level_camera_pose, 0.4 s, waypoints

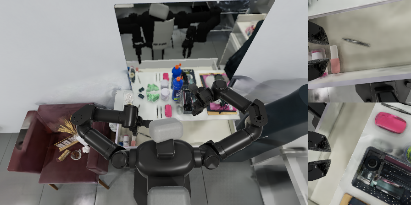R 275 1068 520, 0 100 0, 90 0 44, 16. L -156 1184 432, 0 100 0, -14 0 -99, 28. Camera 1220, -2 86 50, 100 2 0
R569767380500600500590500544016 L461796358500600500486500401028

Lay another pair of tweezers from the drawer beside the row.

R569767380500600500590500544017 L473827367501600500465500406028
